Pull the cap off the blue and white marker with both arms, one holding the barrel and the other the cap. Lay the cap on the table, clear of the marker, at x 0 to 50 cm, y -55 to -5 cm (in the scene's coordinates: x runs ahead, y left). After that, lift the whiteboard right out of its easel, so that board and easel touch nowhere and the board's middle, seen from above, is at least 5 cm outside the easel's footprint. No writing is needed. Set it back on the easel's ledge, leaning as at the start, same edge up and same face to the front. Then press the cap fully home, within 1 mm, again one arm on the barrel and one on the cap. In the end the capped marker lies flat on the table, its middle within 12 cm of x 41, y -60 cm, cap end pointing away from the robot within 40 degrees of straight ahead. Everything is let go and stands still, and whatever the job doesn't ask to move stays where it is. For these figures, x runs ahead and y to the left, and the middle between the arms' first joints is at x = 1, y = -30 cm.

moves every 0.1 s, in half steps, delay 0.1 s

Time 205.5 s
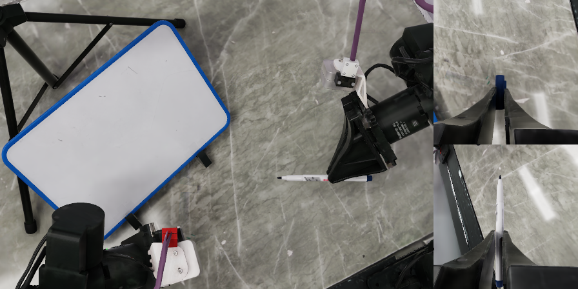C574 R538665281418544463502566575009 L490674258580555524527504404012

R434492443479484508493 L505430528528522497490
R436492447481486509493 L505434527528522497490
R454492466486492507493 L505444522524516496490
R456492480489498506493 L514458517520514496490
R457492489492500507493 L518468515517510497490
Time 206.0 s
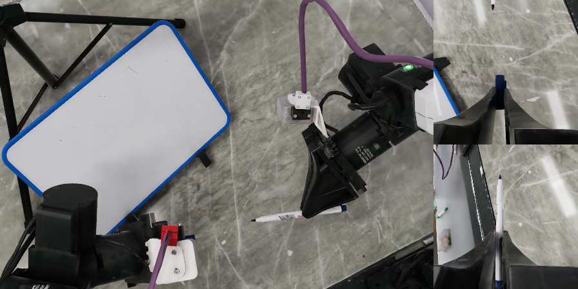C574 R530665272422540451495573568009 L490668261582554521518511402012

R455492488494500508493 L521466521518508495490
R457492487494498508493 L522464523518506495490
R465490495495500506493 L523468522516506494490
R470490499497500507493 L525468522516506494490
R471492500497502507493 L524470524516504494490
